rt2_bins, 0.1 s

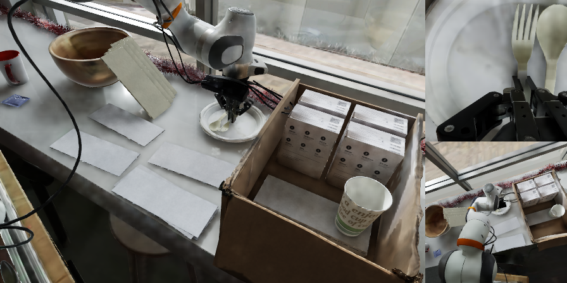R 711 -45 16, -1 0 -100, -27 96 0, 10. Camera 134 -542 603, 52 53 -68, 73 -69 2

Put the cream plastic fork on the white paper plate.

0 128 128 128 128 128 128 191
